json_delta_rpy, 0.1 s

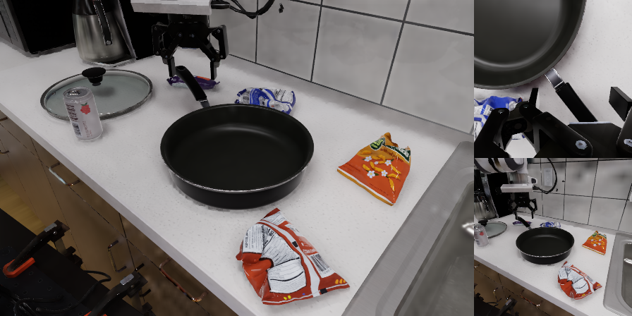R 554 26 120, -3 -4 -100, -37 93 -3, 84. Camera 37 -425 423, 67 44 -60, 55 -83 0

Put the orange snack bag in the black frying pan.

{"arm": {"position": {"x": 0.9, "y": -11.2, "z": -0.1}, "rotation": {"roll": 0.0, "pitch": 0.0, "yaw": 1.7}, "grip": 0.96}}
